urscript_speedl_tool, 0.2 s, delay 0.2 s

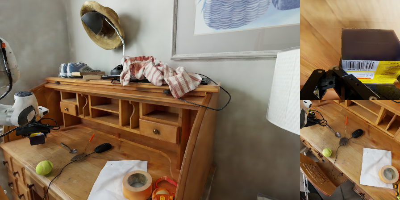R -709 422 875, -21 89 40, -89 -1 -46, 75. Camera 478, 0 20 98, 100 0 0

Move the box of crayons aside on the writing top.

speedl(in_tool([0.000, 0.000, -0.003, 0.00, 0.00, 0.00]), a=5)
rq_move(153)
